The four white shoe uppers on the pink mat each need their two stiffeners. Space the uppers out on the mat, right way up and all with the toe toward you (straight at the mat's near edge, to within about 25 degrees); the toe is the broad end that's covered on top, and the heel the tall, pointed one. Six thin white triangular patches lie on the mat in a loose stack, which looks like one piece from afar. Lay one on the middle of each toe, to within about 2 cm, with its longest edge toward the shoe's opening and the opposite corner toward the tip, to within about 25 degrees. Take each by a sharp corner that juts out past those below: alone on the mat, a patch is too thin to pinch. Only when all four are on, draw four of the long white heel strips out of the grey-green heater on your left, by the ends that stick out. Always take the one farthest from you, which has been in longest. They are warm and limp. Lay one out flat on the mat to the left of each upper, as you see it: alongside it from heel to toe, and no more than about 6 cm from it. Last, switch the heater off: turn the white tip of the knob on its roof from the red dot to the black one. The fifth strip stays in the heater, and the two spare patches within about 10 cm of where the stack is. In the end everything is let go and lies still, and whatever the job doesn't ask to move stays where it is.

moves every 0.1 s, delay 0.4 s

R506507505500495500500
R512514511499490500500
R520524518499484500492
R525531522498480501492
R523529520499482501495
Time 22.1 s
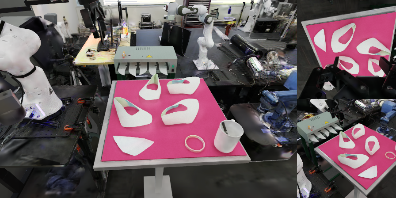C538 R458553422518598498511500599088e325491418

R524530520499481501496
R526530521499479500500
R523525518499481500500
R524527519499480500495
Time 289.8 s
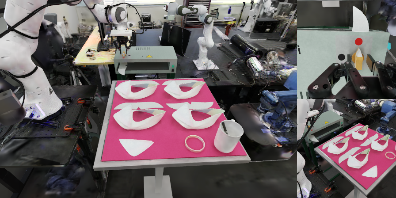C538 R460623542499600497400499498040e421506443

R498502501501501500460
R498502499500501500460
R498501499500501500464
R499500499500501500473
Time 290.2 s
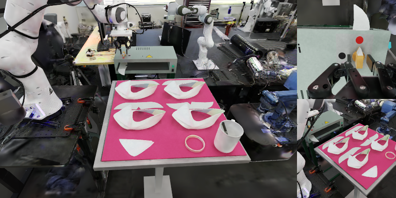C538 R460623543499600499400499498040e421506443

R500499499500500500482
R500499499500500500485
R500499499500500500485
R500499499500500500485
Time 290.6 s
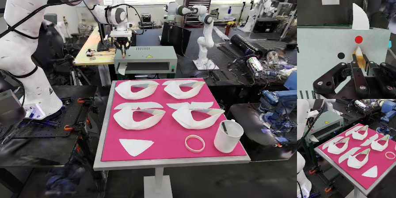C538 R460623543499600500400499499015e421506443

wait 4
R500499499500487500490
R500499499500475500490
R500499499500453500490
R500499499500438500490
R500499499500428501490
R500499499499424502490
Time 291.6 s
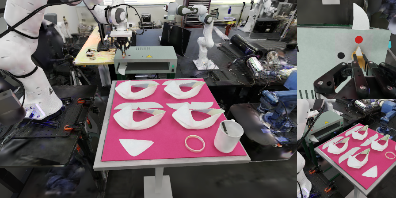C538 R460623543500600500400500491015e421506442

R500499499499423502490e517514489
R500499499498423503490e516514490
R500499499498434503490
R500499499498445502490
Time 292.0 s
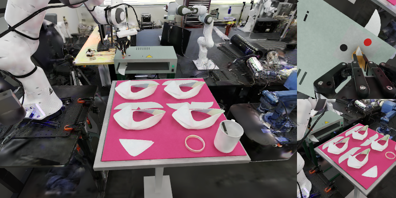C538 R460623543502600501426502433015e423507440

R500499499498465503490
R500499499498480503490
R500499499498490503490
R500499499498494503490
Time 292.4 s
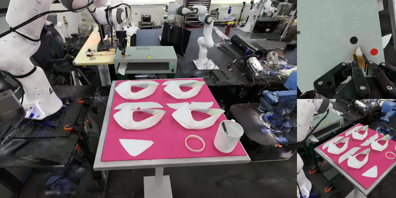C538 R460623543502600501486502401015e426509437

R500499499498495503490
R500499499498496503490
R500499499498497503535
R500499499498498502535
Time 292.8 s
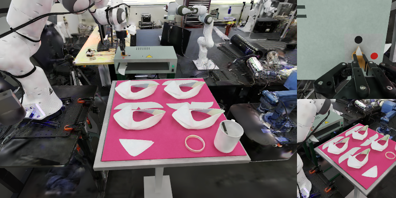C538 R460623543502600502500502400015e427510437

R500499499499499501534
R501499502501500500525
R501499502501501500517
R501499502501501500508
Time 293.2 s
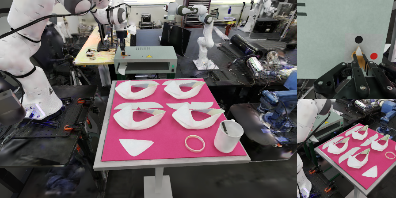C538 R459623543500600499503499400024e429512436

hold
hold
hold
hold
